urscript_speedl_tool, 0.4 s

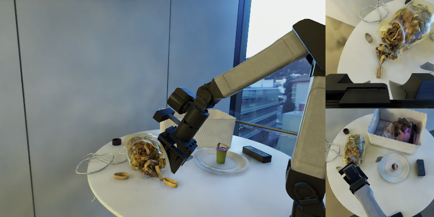R 59 266 529, -45 86 24, 47 0 88, 58. Camera 336, 0 16 99, 100 -3 0

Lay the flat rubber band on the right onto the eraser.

speedl(in_tool([-0.007, -0.006, 0.085, -0.13, -0.01, 0.22]), a=5)
rq_move(56)
